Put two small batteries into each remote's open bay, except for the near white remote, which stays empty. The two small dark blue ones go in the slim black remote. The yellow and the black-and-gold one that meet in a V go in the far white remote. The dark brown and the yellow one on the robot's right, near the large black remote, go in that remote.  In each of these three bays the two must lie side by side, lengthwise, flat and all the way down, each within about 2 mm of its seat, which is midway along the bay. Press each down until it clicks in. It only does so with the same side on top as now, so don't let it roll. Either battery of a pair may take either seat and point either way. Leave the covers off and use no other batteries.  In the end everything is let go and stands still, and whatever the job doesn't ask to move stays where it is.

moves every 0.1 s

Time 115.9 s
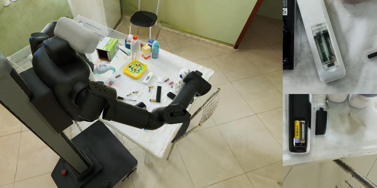C553 R574745426518595525577502437047e521666351 L417762432519598496478500402042e375658500

L503502499
L502503499
L501503498
L501504498
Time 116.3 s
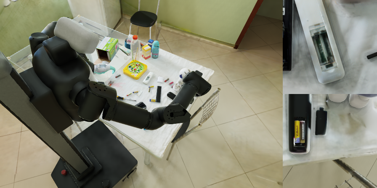C553 R574745426518595525577502437047e521666351 L418763432519598496478500402042e375658500

L501504499
L501504499
L501504499
L500504498
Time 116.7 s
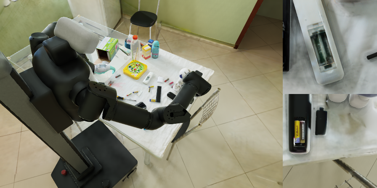C553 R574745426518595525577502437047e521666351 L419765432519598496478500402042e376659500

L500502499
L499503499
L499504499
L499503499
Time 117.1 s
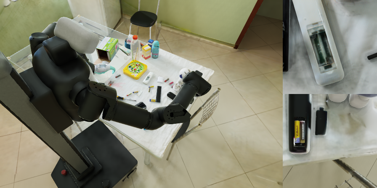C553 R574745426518595525577502437047e521666351 L419766432519598496478500402042e376660500

L499502499
L500503498
L499504498
L499503499
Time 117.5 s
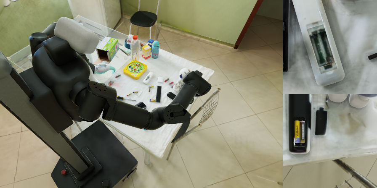C553 R574745426518595525577502437047e521666351 L419766432519598496478501402042e376660500

L499503499
L500500500
hold
hold
hold
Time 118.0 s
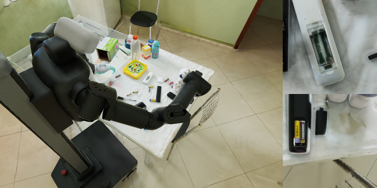C553 R574745426518595525577502437047e521666351 L419766432519598496478500402042e376660500

hold
L500500500500500500514
L500500500500500500505
hold
hold
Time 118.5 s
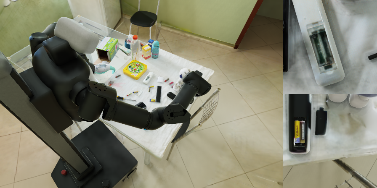C553 R574745426518595525577502437047e521666351 L419766432519598496478500402047e376660500

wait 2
L500494500
L500488500
L508481505500500498500
L515477510
